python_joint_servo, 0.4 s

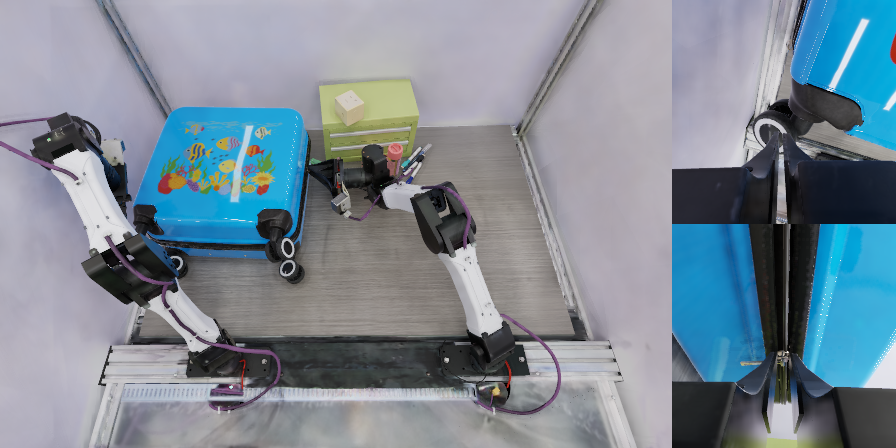R joints 27 145 100 36 -64 -97, 495 108 116, -3 100 -6, 2 6 100, 11. L joints 34 108 123 -88 -4 21, 287 524 254, 20 22 -96, 25 -96 -17, 0. Camera -154 9 951, 50 3 -87, 0 -100 -4
right.servo_j([0.478, 2.530, 1.739, 0.637, -1.115, -1.700])
right.gripper.move(0.011)
left.servo_j([0.586, 1.880, 2.146, -1.542, -0.068, 0.364])
left.gripper.move(0.000)

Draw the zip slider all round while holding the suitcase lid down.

right.servo_j([0.483, 2.534, 1.747, 0.626, -1.127, -1.698])
right.gripper.move(0.000)
left.servo_j([0.621, 1.927, 2.221, -1.556, -0.035, 0.450])
